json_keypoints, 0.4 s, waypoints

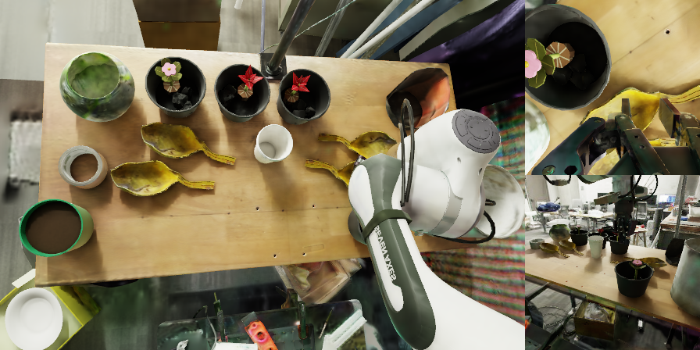R 538 -188 161, -9 -9 -99, 54 83 -12, 30. Camera 444 211 842, 16 -21 -97, -2 -98 21
{"arm": {"points": [548.5, -176.5, 279.6, 524.7, -208.7, 163.7, 551.7, -166.7, 157.4]}}

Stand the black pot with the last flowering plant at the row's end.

{"arm": {"points": [498.4, -177.3, 283.2, 476.7, -216.2, 169.0, 500.5, -172.9, 160.7]}}
